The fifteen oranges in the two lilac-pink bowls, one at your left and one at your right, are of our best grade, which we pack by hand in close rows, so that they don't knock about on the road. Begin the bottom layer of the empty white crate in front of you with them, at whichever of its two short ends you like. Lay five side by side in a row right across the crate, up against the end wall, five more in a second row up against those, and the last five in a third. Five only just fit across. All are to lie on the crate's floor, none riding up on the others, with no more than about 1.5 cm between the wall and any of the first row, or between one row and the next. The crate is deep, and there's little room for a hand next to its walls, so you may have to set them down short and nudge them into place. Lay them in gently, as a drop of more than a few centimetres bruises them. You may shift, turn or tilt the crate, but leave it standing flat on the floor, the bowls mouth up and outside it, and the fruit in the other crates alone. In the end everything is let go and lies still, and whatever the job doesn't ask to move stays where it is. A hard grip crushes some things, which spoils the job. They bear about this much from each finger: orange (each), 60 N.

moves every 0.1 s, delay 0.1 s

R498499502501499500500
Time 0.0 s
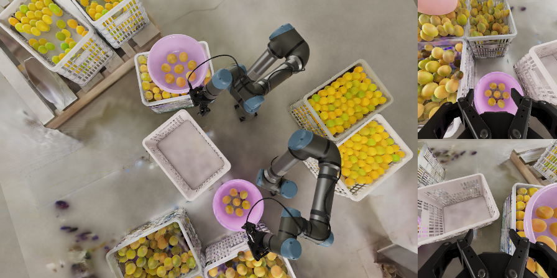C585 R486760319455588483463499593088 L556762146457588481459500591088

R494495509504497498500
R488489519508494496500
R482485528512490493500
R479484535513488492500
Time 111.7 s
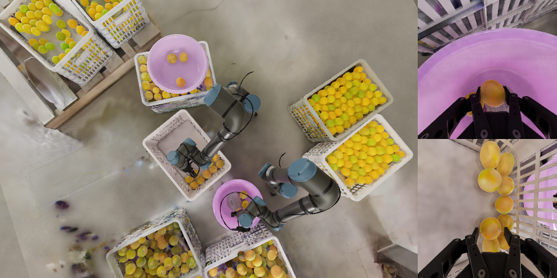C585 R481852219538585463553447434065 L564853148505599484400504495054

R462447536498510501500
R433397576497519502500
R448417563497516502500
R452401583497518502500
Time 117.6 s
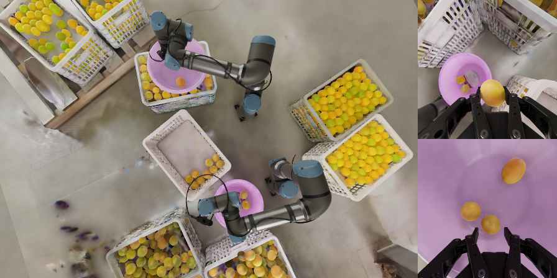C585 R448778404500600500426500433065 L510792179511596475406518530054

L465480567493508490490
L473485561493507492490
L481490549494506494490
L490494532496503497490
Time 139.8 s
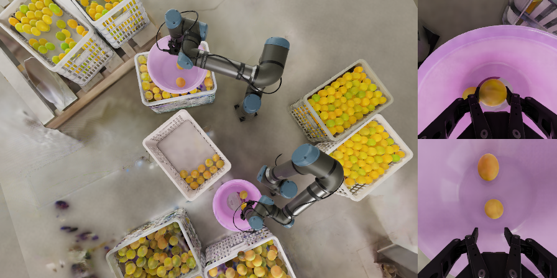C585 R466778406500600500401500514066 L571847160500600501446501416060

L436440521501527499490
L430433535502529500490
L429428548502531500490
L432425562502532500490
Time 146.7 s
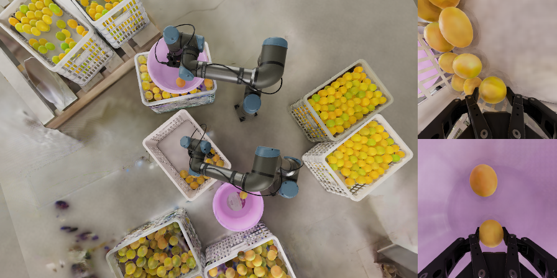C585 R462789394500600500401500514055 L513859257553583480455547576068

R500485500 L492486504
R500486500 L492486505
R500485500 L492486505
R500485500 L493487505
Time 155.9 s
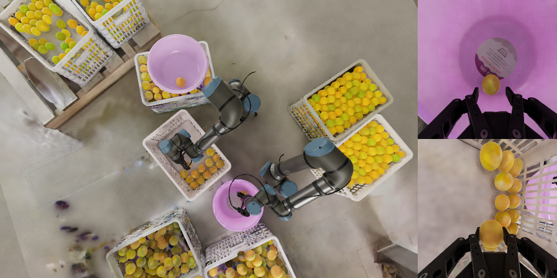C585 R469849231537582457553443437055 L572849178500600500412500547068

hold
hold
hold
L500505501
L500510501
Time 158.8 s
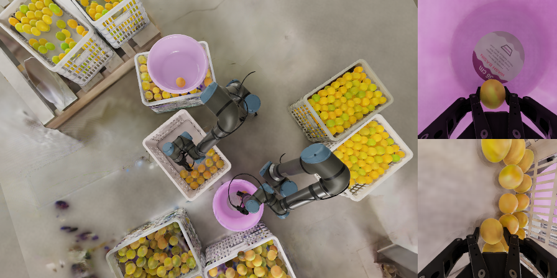C585 R472857228537582457553443438061 L572858179500600500411500546055

R495485507 L499485500
R495485507 L499485500
R496490505 L499490500
R498494502 L500495499
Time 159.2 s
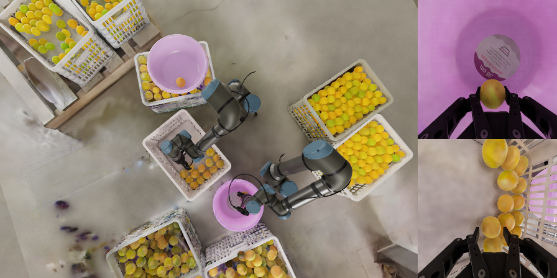C585 R470853231537582457553443438061 L572853179500600500411500546055

R500498499 L500499499
R500498499
hold
hold
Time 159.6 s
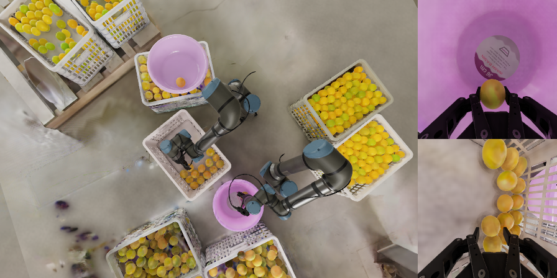C585 R470852231537582456553443438061 L572853179500600500411500546055

hold
R495493503501502500500
R482476514502508500500
R464451531504517499500
R449424552506526499500
R443401572508533498500
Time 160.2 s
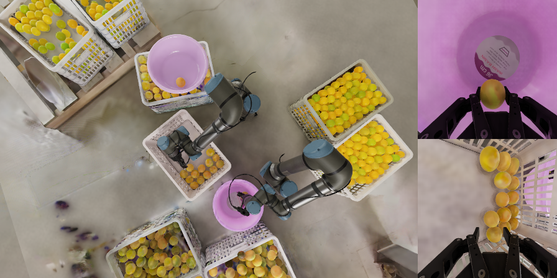C585 R462841237532583455544444430061 L572853179500600500411500546055

R447383594508539497500
R468420567505527498500
R479414577505529498500
R490403593506534497500
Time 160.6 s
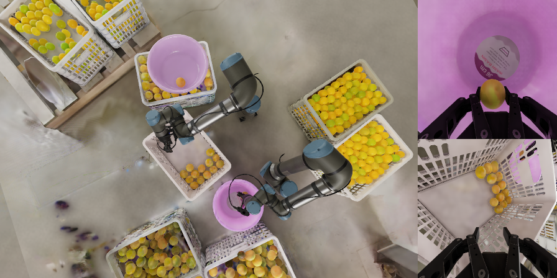C585 R446806264516586452511450414061 L572853179500600500411500546055

R492411585504530498500
R508415587504530498500
R524412594504533497500
R522420584503530498500
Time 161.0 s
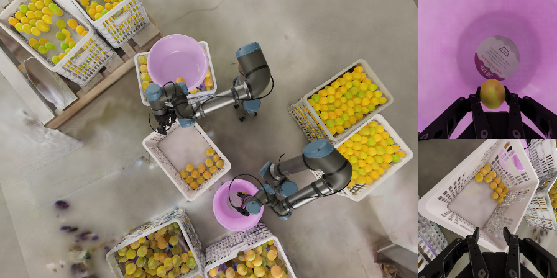C585 R445775295501589454476455414061 L572853179500600500411500546055

R533430575502528498500
R543436572502527498500
R560420588502534498500
R553443564501526499500
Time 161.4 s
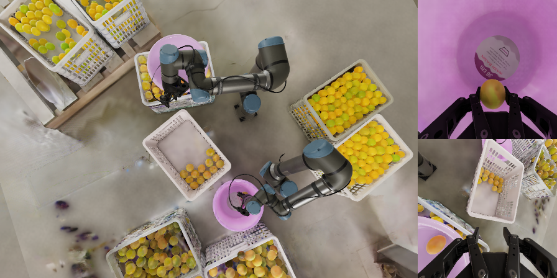C585 R456749321488590459447459426061 L572853179500600500411500546055

R536466538501517499500
R516486517501508499500
R504497504
hold
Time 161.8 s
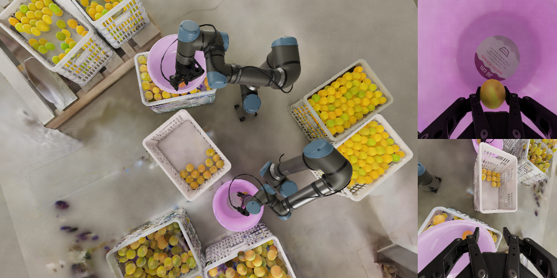C585 R470734338479591464430461440061 L572853179500600500411500546055

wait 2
R482547528505509491500
R466633582513527473500
R470624577512525475500
R489613574511523477500
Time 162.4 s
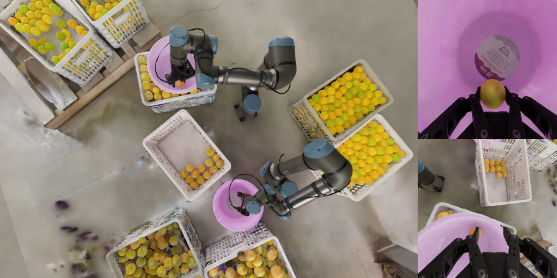C585 R463759354491596475415479452061 L572853179500600500411500546055

R500544530505508491500
R501537524504507492500
hold
hold
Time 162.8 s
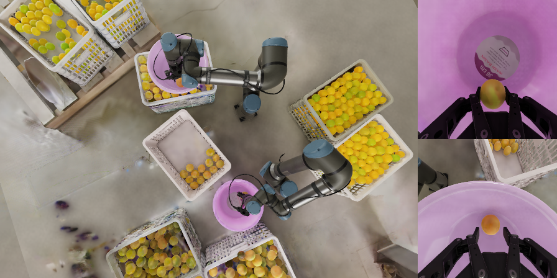C585 R462778367502598483407495463061 L572853179500600500411500546055

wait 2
L497498500
L491490499500501499490
L482479498500502498490
L472466497500503497490
L462456499499504497490
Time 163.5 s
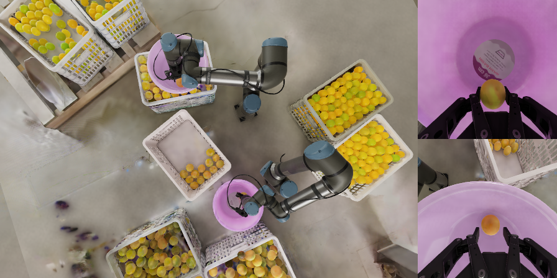C585 R462778367502598483407495463061 L568848178501600500412501547055

L454448503499505496490
L449442510498506496490
L445437517498506495490
L443433526497506496490
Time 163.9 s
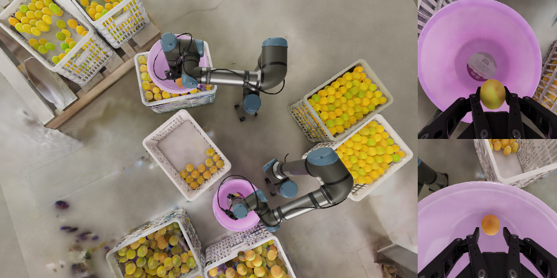C585 R462778367502598483407495463061 L552829179506600498415506553055

L444432534496506495490
L448433542496506496490
L454436547495506496490
L461441550496506497490
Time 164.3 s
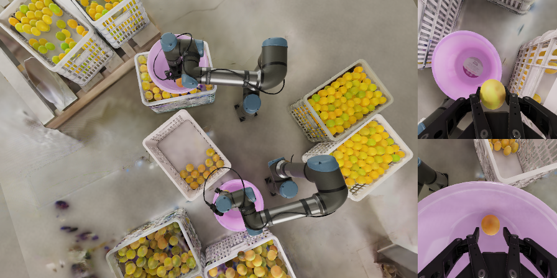C585 R462778367502598483407495463061 L532804192511599493420513559055

L468446550495506498490
L475454547496505498490
L482463541496504499490
L488473532498503499490
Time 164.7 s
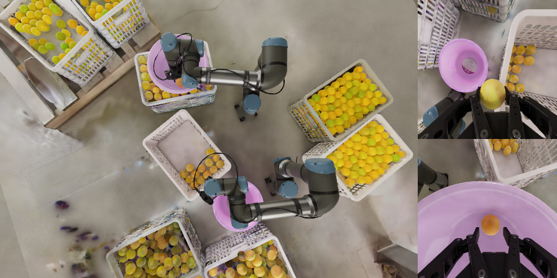C585 R462778367502598483407495463061 L521785209513598486425519563055

L494484520
L497493509
L499499503
hold
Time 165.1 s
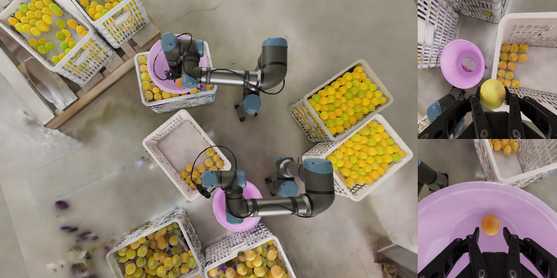C585 R462778367502598483407495463061 L518779216513598485426520564055

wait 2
L497505502499500499490
L488517508498501496490
L475535516497502493490
L464554525495503490490
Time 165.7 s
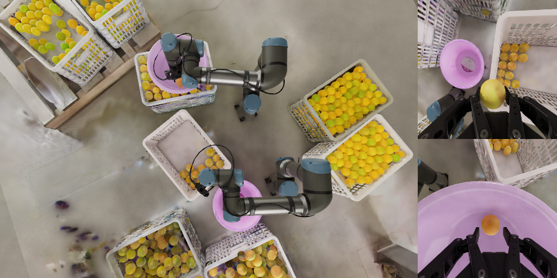C585 R462778367502598483407495463061 L516783217516597483427523565055

L460571534494504488490
L460585541492505487490
L465595546491506487490
L472600547490506487490
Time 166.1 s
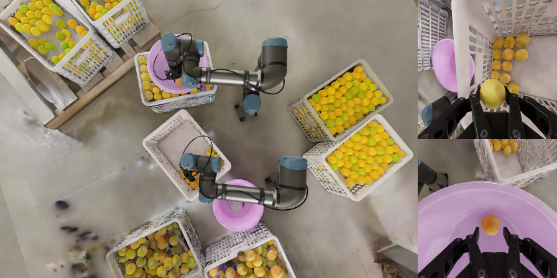C585 R462778367502598483407495463061 L503804228527593476434536566055

L482598545491506488490
L490590540492506490490
L496572531493505493490
L499547520495503496490
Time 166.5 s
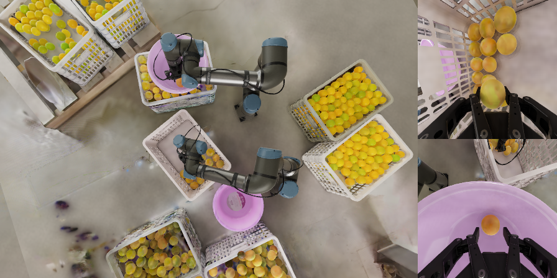C585 R462778367502598483407495463061 L495842245539584463446554565055

L500521508497501498490
L500506502
hold
hold
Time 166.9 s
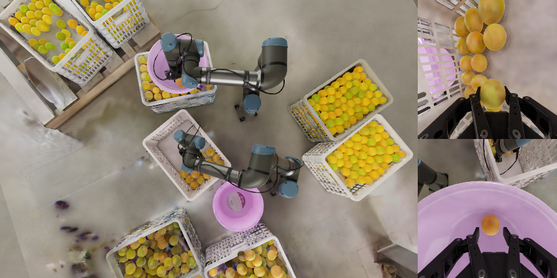C585 R462778367502598483407495463061 L495850249541582459449557564055

hold
hold
R499505499500500500511
R499510498500500501511
R499513498500500501510 L502505498
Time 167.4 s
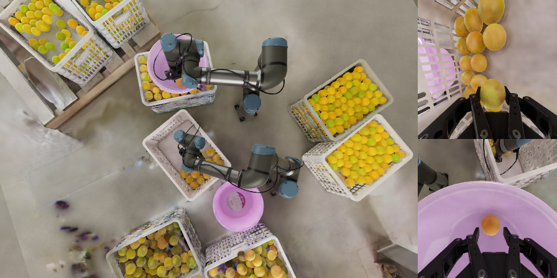C585 R462779366502598483407495463067 L495850249541582459449558564055

R500511498 L504510495
R500508499 L506513494
R500510498 L505512494
R500513498 L505510495
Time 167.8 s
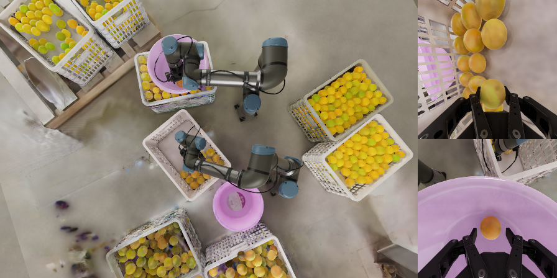C585 R462784366501599483407495463073 L497854248541581459449558564055

R500511497 L504508495
R500510498 L504507495
R500510498 L503507496
R500510498 L503506496
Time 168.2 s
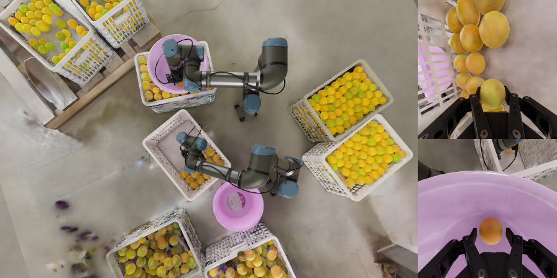C585 R462788365501599483407495463073 L498858246541581459449558564055

R500507498 L502504497
R499503499 L501502498
L501501498
R499499500500500501460 L501501498501500500514
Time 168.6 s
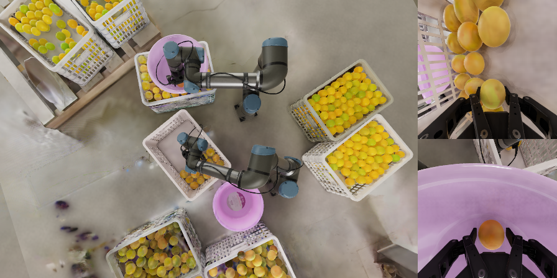C585 R462791365501599483407495463073 L499859246540582459449558564055

R500498500500500500460 L501501498501500500507
R500498500500500500460 L501500498501500499507
R500497500500500500460
R499497500500500500460 L501500498
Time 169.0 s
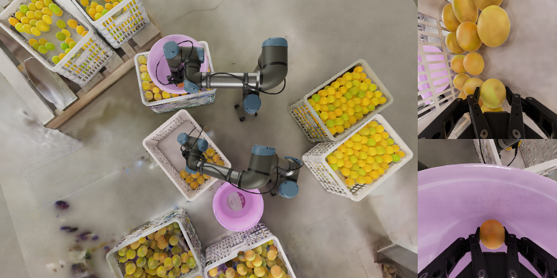C585 R462790365501599483407495463054 L499860246540582459449557565062

R499496500500500500460
R500495500500500500460
R500496500
R500492501 L498496501
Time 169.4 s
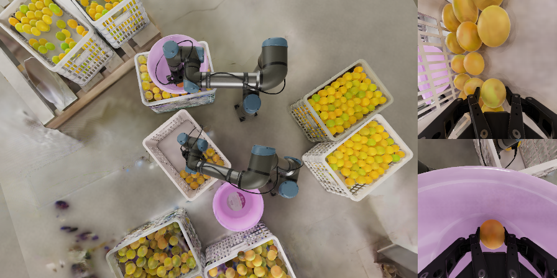C585 R462790365501599483407495463053 L499860246541582459450557565062

R500488502 L496491503
R500486503 L494487505
R500486504 L494487506
R500486504 L493488507
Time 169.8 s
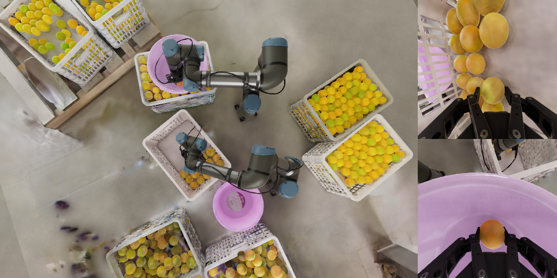C585 R462786365501599483407495463053 L497856247541582459450557565062

R500486504 L493488507
R500491502 L496492504
R500496501 L499497502
hold
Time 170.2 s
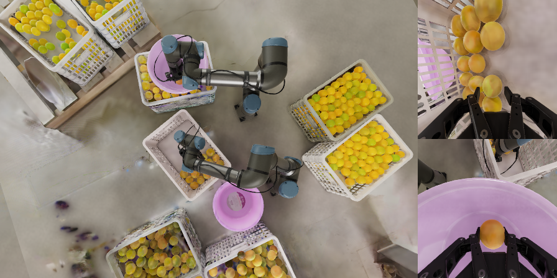C585 R462782366501599483407495463053 L495853249541582459450557565062

hold
L497483490501500501500
L491442466505500502500
L489390435509500505500
L492411447507500504500
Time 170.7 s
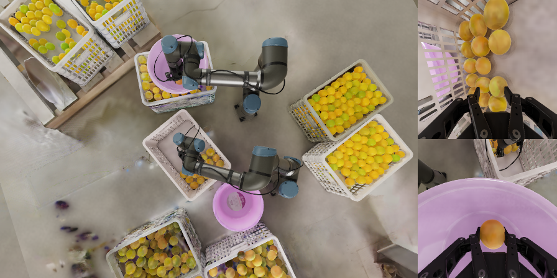C585 R462782366501599483407495463053 L494841242540584462449555567062

L503403442507501505500
L512408442506501505500
L516402439507501506500
L510451471503500503500
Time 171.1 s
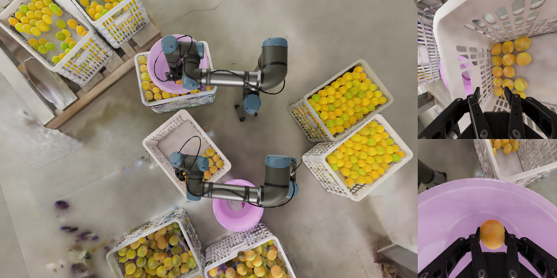C585 R462782366501599483407495463053 L494810223535588469447546571062

L503487493
hold
hold
hold
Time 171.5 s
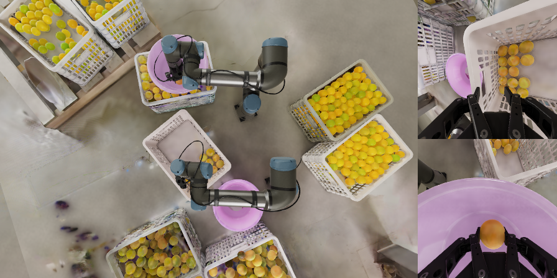C585 R462782366501599483407495463053 L497798215533590471446543572062

L503495490501500501500
L513484463503500502500
L529470429504499504500
L548459403505498506500
L565457395504498507500
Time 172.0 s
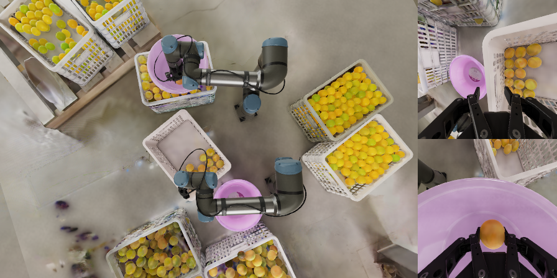C585 R462782366501599483407495463053 L503792200530592474444539574062

L577461400504498507500
L579469417502499506500
L569478439501499505500
L547487464500500503500
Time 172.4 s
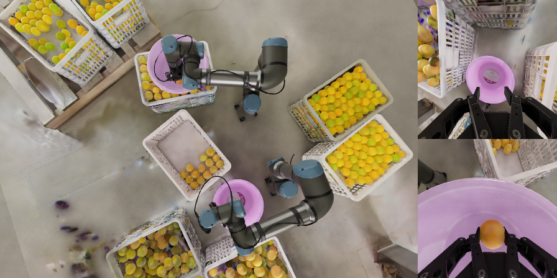C585 R462782366501599483407495463053 L526780169524595479440532574062

L522495484
L506499496
hold
hold
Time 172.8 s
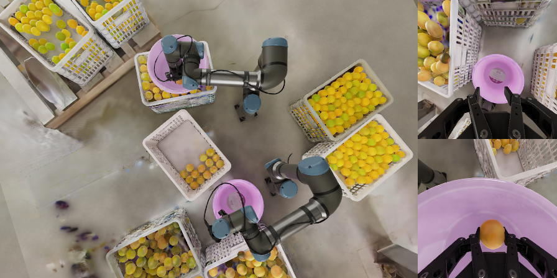C585 R462782366501599483407495463053 L538777160522595479440530574062

hold
R499484494498497503490
R497446479493489509490
R499398460487479517490
R509367447485473523490
R520370449486473524490
